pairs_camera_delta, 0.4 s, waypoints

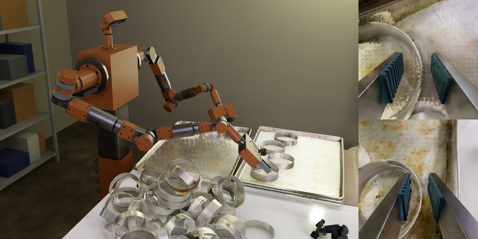R 378 211 1663, 70 70 15, -15 34 -93, 20. L 286 75 2169, 38 92 -13, -76 23 -60, 32. Camera 853, 0 -94 -34

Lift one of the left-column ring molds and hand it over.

R: position x=+1 y=-16 z=-7 rotation rx=-0.1 ry=+0.0 rz=-0.3 grip=+1 | L: position x=-1 y=+11 z=+3 rotation rx=+0.0 ry=+0.0 rz=+0.2 grip=+1
